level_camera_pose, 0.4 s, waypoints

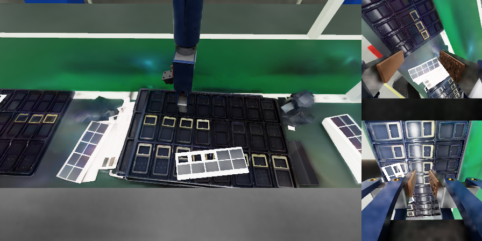R 6 385 309, -2 100 4, 14 -4 99, 24. L -494 334 229, -2 91 40, 56 -32 76, 64. Base. Head 0 57. Camera 576, -1 84 55, 100 1 0
R501596327498600504514496599024 L377584307498591540556468576064 B500500500 E500500

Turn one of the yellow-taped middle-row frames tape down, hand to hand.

R495599328498600503513497599026 L384586308498597522523479595066
